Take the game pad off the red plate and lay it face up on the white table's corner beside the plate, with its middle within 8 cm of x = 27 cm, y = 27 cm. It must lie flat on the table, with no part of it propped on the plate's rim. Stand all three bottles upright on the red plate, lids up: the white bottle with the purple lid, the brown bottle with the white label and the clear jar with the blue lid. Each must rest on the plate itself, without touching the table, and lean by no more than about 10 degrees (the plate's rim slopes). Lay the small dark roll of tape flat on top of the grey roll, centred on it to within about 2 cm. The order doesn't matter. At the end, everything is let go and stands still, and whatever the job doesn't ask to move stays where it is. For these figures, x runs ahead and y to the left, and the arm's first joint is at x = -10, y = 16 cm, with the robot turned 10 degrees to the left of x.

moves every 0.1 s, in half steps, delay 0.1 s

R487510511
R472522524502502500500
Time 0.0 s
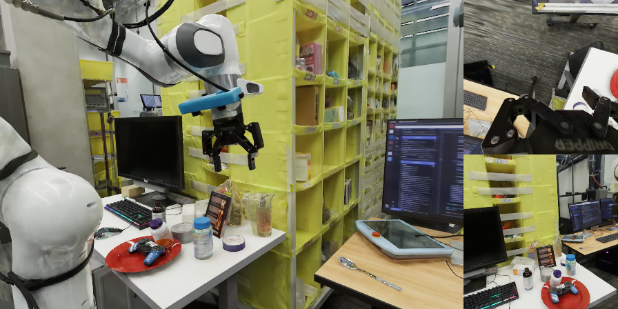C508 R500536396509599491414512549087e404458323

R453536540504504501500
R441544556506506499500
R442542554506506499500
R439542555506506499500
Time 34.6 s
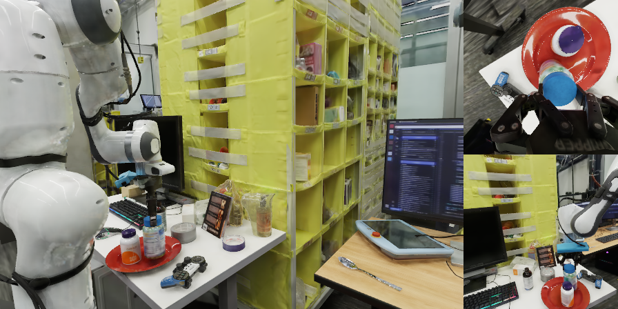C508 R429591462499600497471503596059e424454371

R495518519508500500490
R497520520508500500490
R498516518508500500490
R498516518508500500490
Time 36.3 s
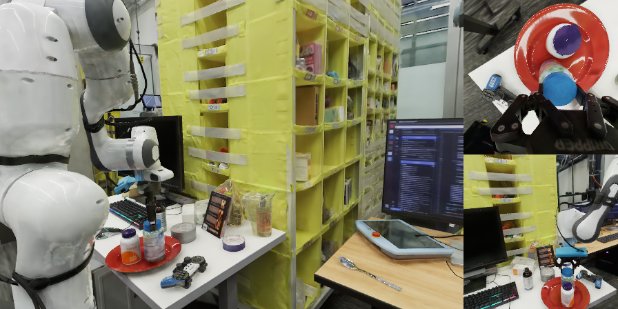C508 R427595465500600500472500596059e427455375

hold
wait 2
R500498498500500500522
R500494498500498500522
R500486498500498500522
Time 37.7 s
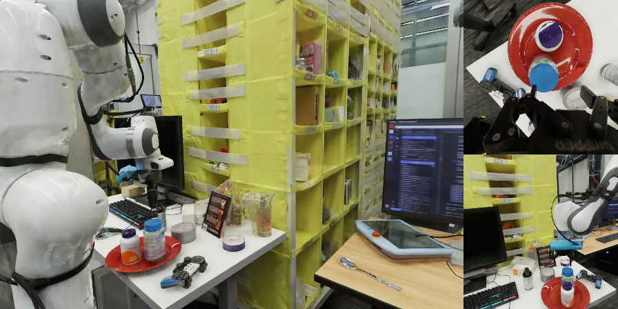C508 R428585473501600503472497596081e426455374

R470494581493500504500
R467502593493500504500
R466506599493500504500
R469508595493500504500
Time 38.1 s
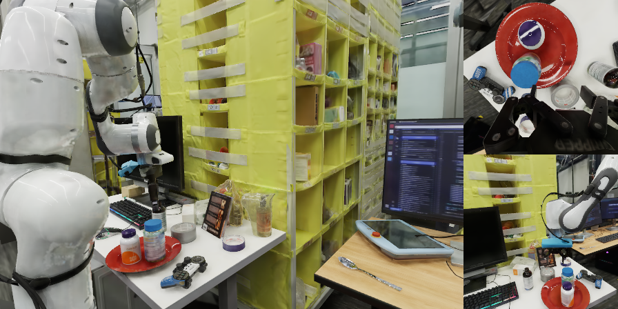C508 R426583483501600504472497596081e429457379

R470508600491500504500
R472508600491498502500
R472508598491498502500
R472508600492500500500
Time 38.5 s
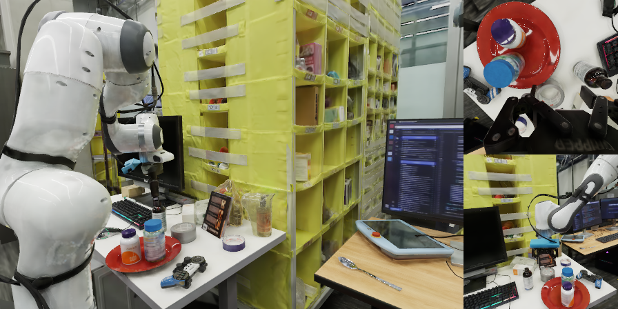C508 R422584496500600503472497596081e434463390

R472508598492500500500
R474508592494500501500
R478508573494500501500
R481506561494500501500
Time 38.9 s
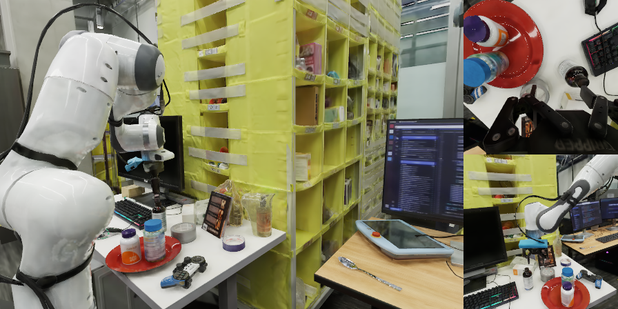C508 R419585511499600503472497596081e436470400

R484504552492498498500
R483500545492498498500
R482500539494498499500
R484500533494498499500
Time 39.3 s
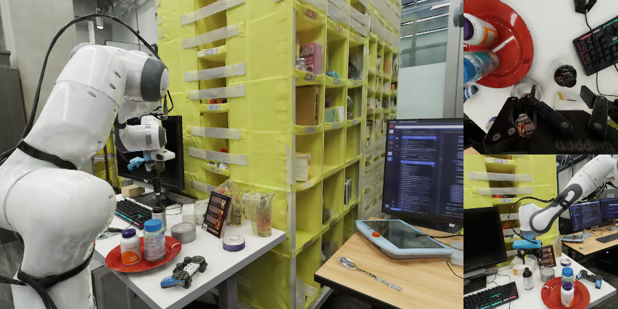C508 R419586516499600502472497596081e437474405

R485500527494498499500
R486500525495500497500
R486498523495500497500
R486498523495498497500
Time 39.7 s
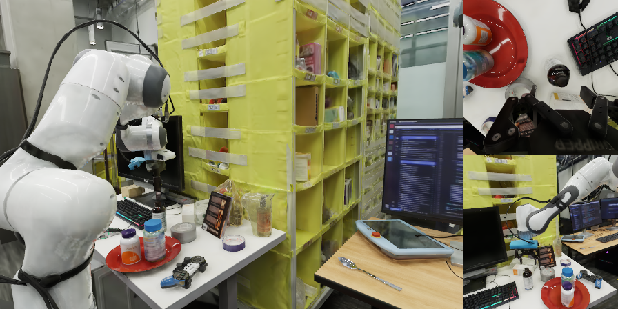C508 R418586520499600502472497596081e436477408

R486498517494498499500
R487498511494498499500
R488498505494498499500
R489498504493498496500
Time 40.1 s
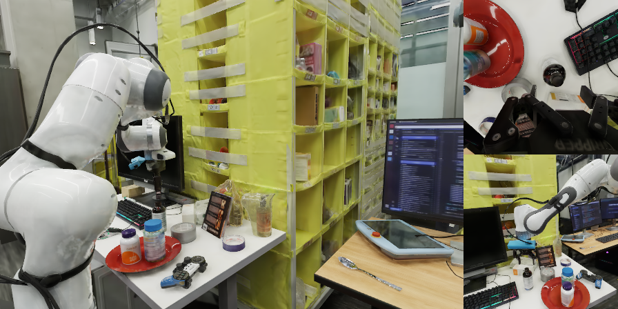C508 R418586523498600503472497596081e436479410

R489496502493498496500
R489496504
R491498502
hold
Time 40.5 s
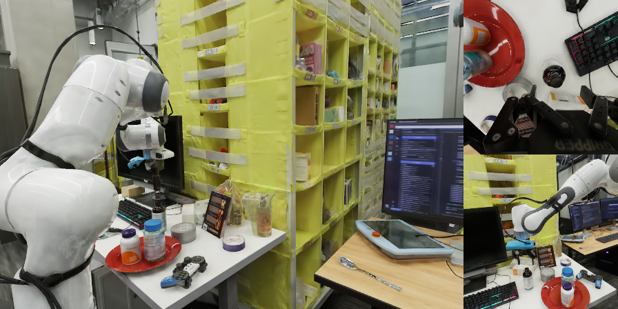C508 R416586523500600500472500596081e435480411

hold
hold
hold
hold
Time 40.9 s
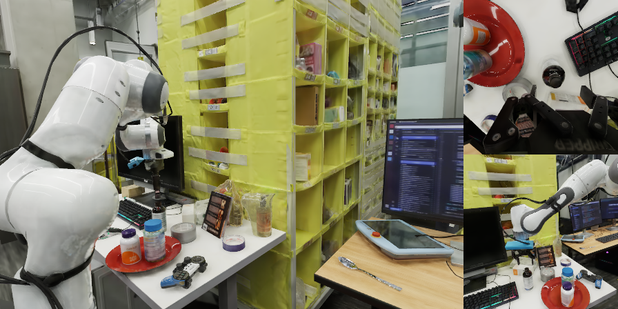C508 R417586523501600499472501596081e434480411

hold
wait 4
R499512498501500502478
R499524498501500502478
R499534498501500502482
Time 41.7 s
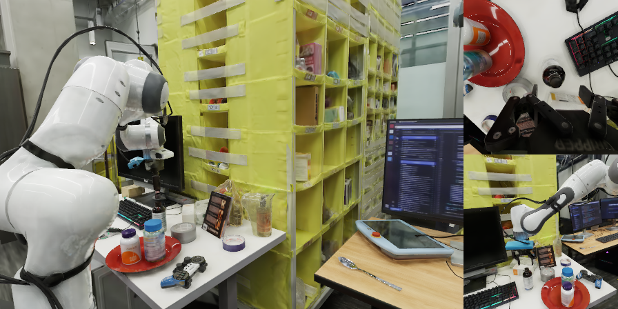C508 R416586523501600499472501596068e434481412

R498538500501500502492
R500536502
R501532504
R501528504
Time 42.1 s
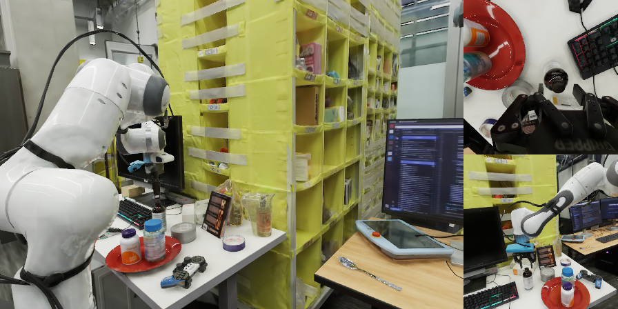C508 R416591522500600498472502596059e435482413

R501526504
R501526504
R501522504
R501516504
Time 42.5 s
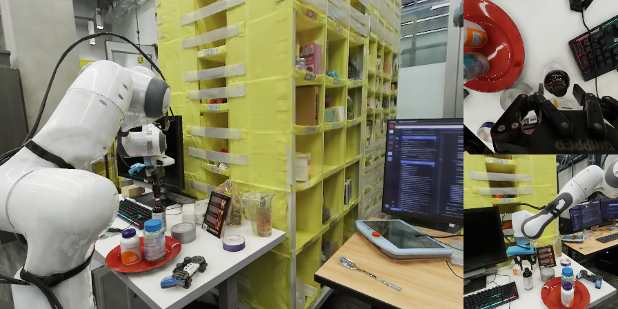C508 R416594522499600498472502596059e435483414

R503510505
R503506505
R503506505505498497500
R501506502
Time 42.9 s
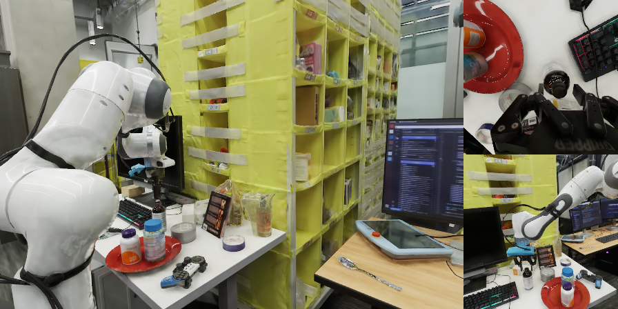C508 R416595523498600498472501596059e435484414

R502504500
hold
R504498499
R504496499
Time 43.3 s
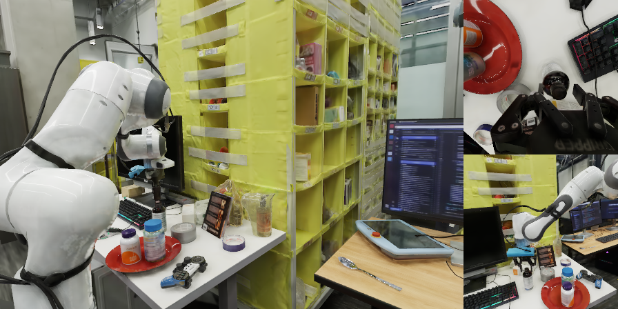C508 R416596523499600499471500596059e435484414

R502496499
R502496499
hold
hold
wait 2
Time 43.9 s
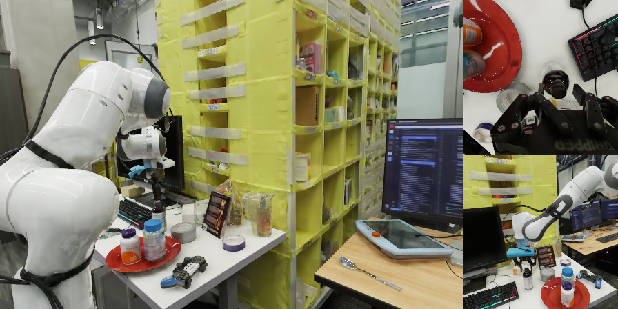C508 R416595523500600500471500596059e435484414

hold
hold
hold
R500500498500502500460
R500500500500502500460
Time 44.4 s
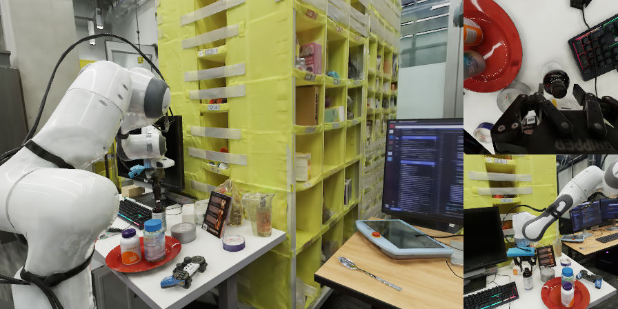C508 R416595523500600500471500596057e435483414

R500500500500500500460
R500500500500500500460
R500500500500500500464
R500502500500500500472
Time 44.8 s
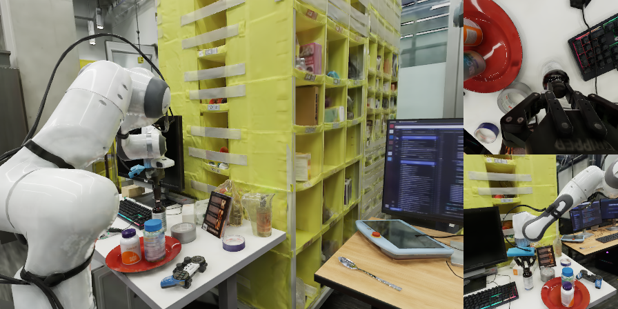C508 R416595523500600500472500596027e435483414

R500502500500500500473
R500502500500500500473
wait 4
R499480498
R499460496
R499428479
R497396462
R495396433
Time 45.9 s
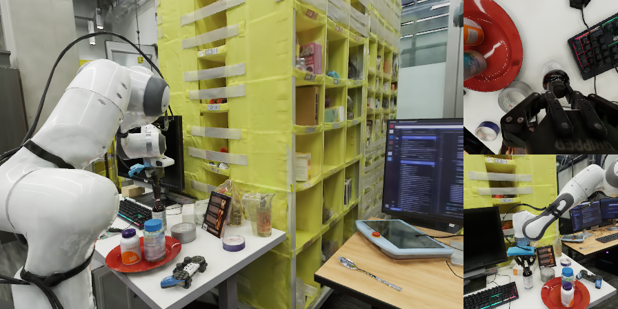C508 R416593523501600500471500596027e434481412

R491410407
R492430389
R493454410497500505490
R492470412499498506490
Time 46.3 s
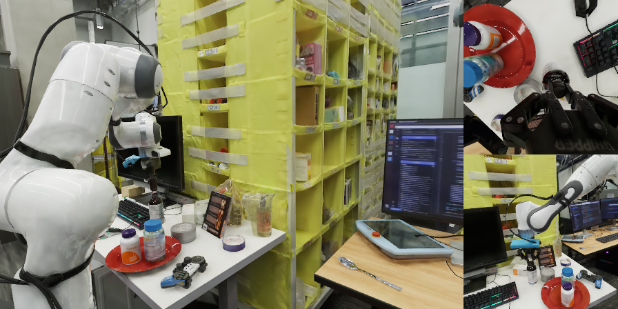C508 R416582510502600499473502596026e432471402

R490482413502498507490
R488488405502496507490
R489486425502496507490
R490486422503496505490
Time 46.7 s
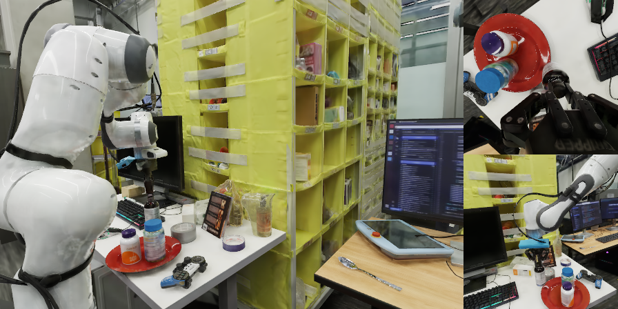C508 R415582500502600498474502596026e431465395

R490490420505496505490
R488494413505494505490
R490492430503494505490
R493504445503494505490
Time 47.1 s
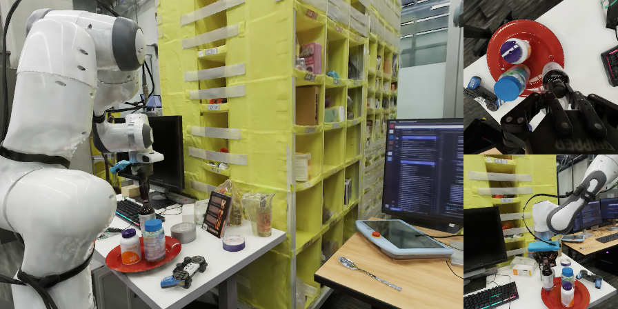C508 R415584488501600498474502597026e429461387

R494512464505494505490
R492518473505494505490
R493520480503496505490
R493514488503496505490
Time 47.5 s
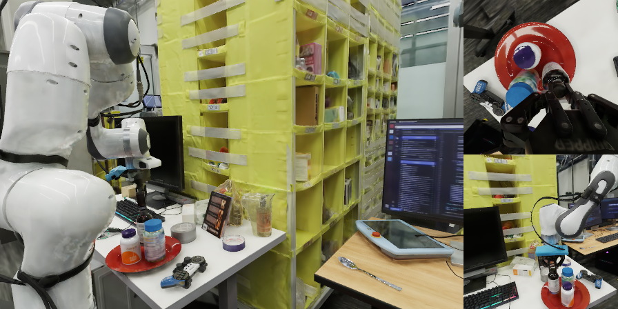C508 R414589481501600498473502596026e427459383

R495508495503496505490
R495500503505496503490
R496498507505496503490
R497500512503496503490
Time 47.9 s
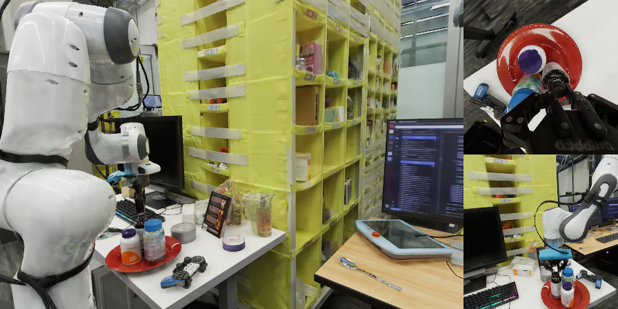C508 R414592478501600498473502596026e427459383

R499500514
R498502516
R498502518503496503490
R497502520503496503490
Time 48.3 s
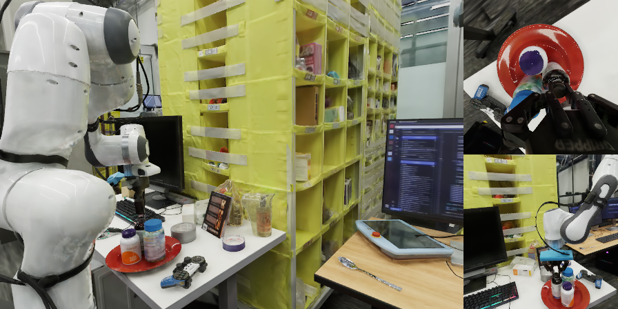C508 R414593477500600498473502596026e427459383

R497502520
R499498520
R499498520
R497498520
R497498520
R497498520
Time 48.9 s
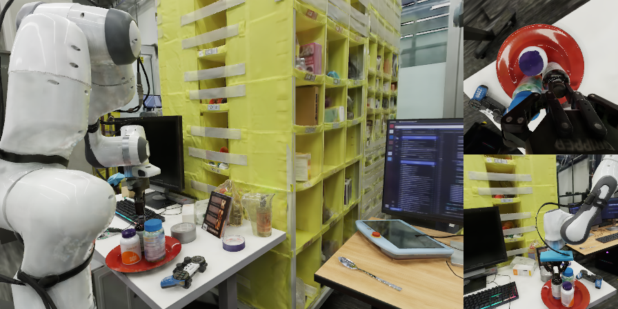C508 R414594477500600498473502596026e428459384

R498498518
R498498516
R499498512
R498498508
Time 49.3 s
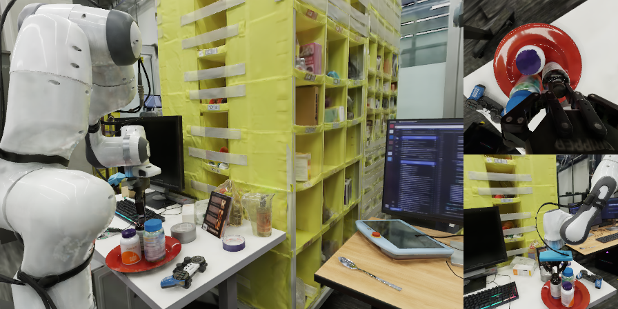C508 R414594478500600500472500596026e428459385

R497498503
hold
hold
hold
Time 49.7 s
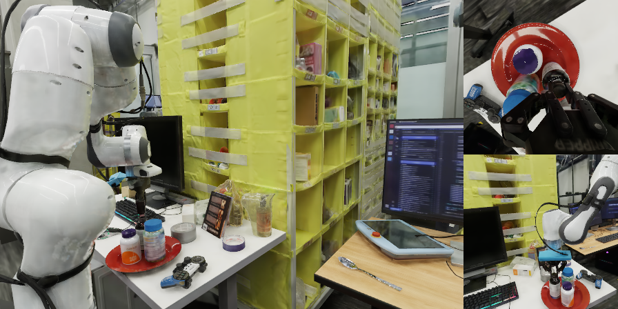C508 R414594480499600500471500596026e429460385

hold
R501498496
R501498496
R501498496
R501498496
R501498496
R501494496500500500523
R501490496500500500523
R503482497500500500523
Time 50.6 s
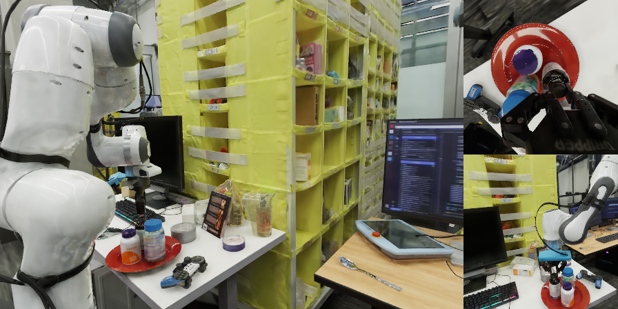C508 R413594480499600500471500596030e428460385

R501476494500502500515
R502462490498502500505
R503448488
R522426487
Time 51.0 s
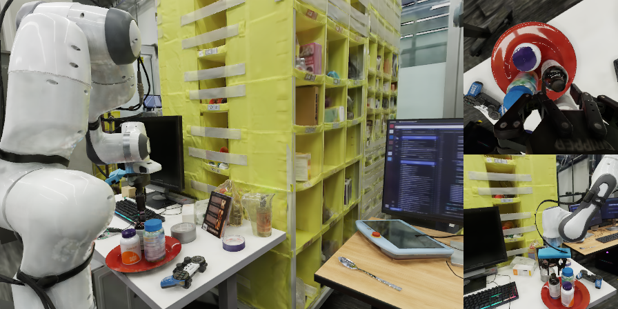C508 R414590481500600501471499596049e428458383

R541412485
R568434483
R583462479
R592490477
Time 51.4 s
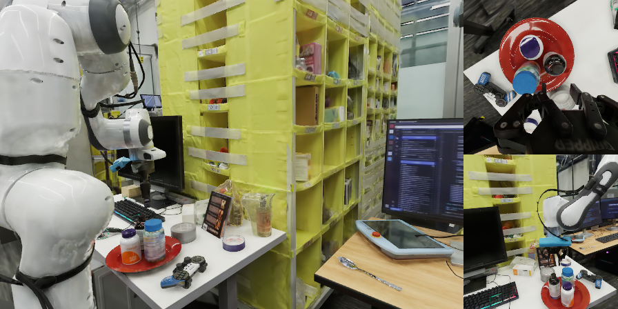C508 R421579480501600501471499596049e425456376

R565508478
R563522478
R563530478
R573536480
